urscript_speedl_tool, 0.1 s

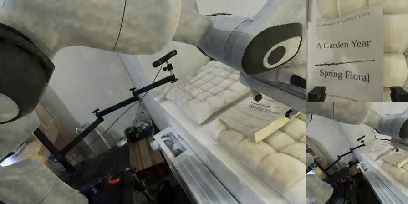R 219 329 394, -9 98 20, 35 22 -91, 78. Camera 445, -18 43 88, 92 39 0

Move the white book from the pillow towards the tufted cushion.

speedl(in_tool([-0.003, -0.006, 0.052, 0.00, 0.00, 0.00]), a=5)
rq_move(0)
